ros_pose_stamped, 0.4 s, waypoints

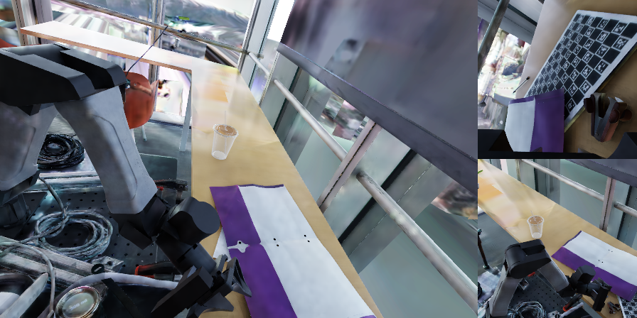R 467 -185 45, 71 -57 -42, -61 -19 -77, 44. Camera 298 -393 509, 29 80 -53, 95 -16 28
pose: {position: {x: 0.4674, y: -0.1850, z: 0.0449}, orientation: {x: -0.560, y: 0.631, z: -0.529, w: 0.090}}
gripper: {position: 0.0440}

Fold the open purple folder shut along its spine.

pose: {position: {x: 0.4684, y: -0.1906, z: 0.0355}, orientation: {x: -0.540, y: 0.651, z: -0.526, w: 0.088}}
gripper: {position: 0.0452}
